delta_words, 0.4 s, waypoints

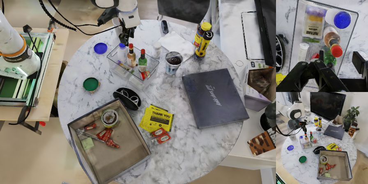R -47 753 671, 0 100 1, 44 -1 90, 55. Camera 974, 0 89 45, 100 0 0

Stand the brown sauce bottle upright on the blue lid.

R right 6 down 57 tipaway 0
